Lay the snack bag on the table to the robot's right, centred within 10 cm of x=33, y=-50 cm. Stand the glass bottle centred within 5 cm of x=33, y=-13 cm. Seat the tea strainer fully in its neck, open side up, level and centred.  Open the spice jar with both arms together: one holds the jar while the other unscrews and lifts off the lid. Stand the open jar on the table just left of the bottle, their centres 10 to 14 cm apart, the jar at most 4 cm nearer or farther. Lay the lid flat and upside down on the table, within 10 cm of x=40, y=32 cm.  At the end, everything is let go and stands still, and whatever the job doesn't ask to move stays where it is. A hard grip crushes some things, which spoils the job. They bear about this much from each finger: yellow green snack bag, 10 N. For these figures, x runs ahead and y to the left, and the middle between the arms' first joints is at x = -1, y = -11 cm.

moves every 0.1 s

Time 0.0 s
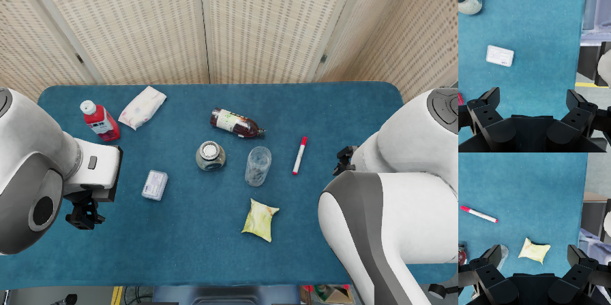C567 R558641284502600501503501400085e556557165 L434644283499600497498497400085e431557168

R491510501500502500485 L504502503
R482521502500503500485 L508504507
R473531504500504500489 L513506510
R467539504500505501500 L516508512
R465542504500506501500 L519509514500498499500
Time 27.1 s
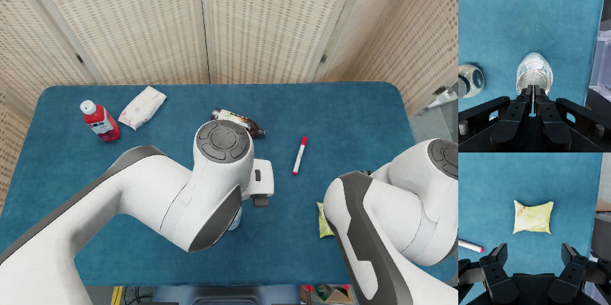C567 R576672282500600499502499400070e538553184 L497663285499600499502499400003e437550195

L506499499
L506499499
L505500498
L503500499
hold
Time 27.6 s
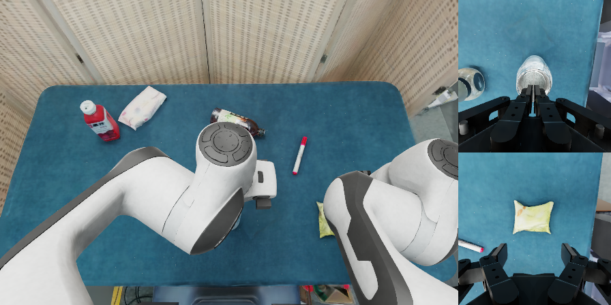C567 R576672282500600499502499400070e538553184 L499663284500600500501500400003e437550195

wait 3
L498500500
L497499499
L497499499
L497499500
L498501500
L498503500
L498508501
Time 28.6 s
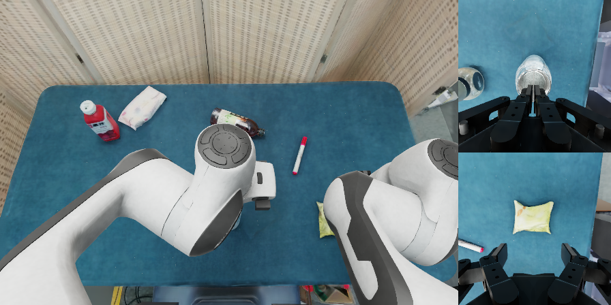C567 R576672282500600499502499400070e538553184 L498663284500600500501500400003e437550195

L498512501
L499515501
L500516501
L501516501
L502514502
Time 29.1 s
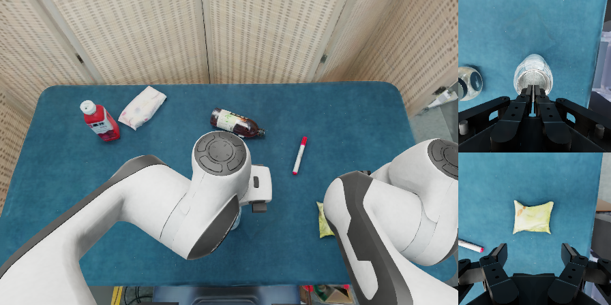C567 R576672282500600499502499400070e538553184 L497667284501600501501501400003e438550196

L503513501
L503513501
L502514501
L502511501
L502509502
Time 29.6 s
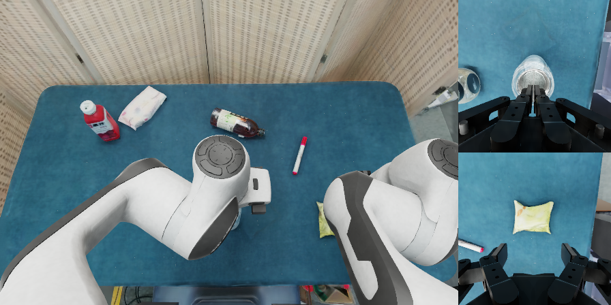C567 R576672282500600499502499400070e538553184 L498670284501600501501501400003e438550198

L502506502
L502505502
L502504502
L502504502
L501504502
L501503503
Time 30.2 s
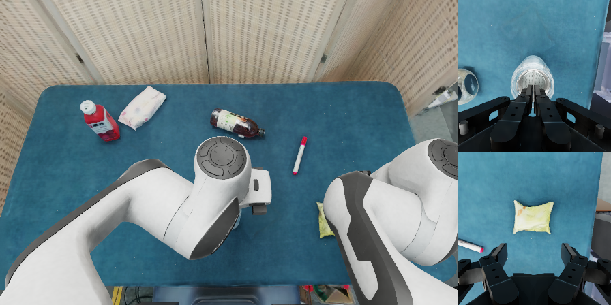C567 R576672282500600499502499400070e538553184 L498671283501600500502500400003e439550199

L500501503
L500499504
L500498503
L500498502
hold
